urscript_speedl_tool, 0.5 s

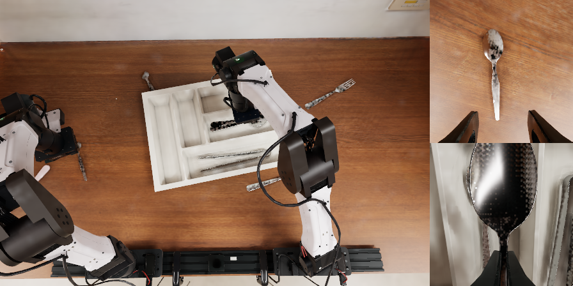R 88 775 373, 18 98 2, 19 -1 -98, 6. L -416 783 274, -3 99 15, 94 -2 33, 40. Camera 882, 0 94 35, 100 0 0

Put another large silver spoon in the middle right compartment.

speedl(in_tool([-0.012, -0.003, 0.055, 0.00, 0.00, -0.02]), a=5) # right
rq_move(255) # right
speedl(in_tool([-0.005, -0.009, 0.052, 0.03, 0.02, -0.04]), a=5) # left
rq_move(161) # left
